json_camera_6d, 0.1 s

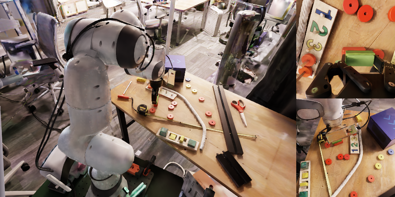R 45 4 1077, 2 73 68, -18 68 -72, 64. Camera 781, -1 -73 -68
{"arm": {"position": [0.045, 0.004, 1.077], "rotation": [0.984, 0.108, -0.141, -0.177, 0.676, -0.715], "gripper": 0.064}}

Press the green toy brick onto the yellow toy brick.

{"arm": {"position": [0.045, 0.004, 1.076], "rotation": [0.984, 0.106, -0.142, -0.176, 0.670, -0.721], "gripper": 0.023}}
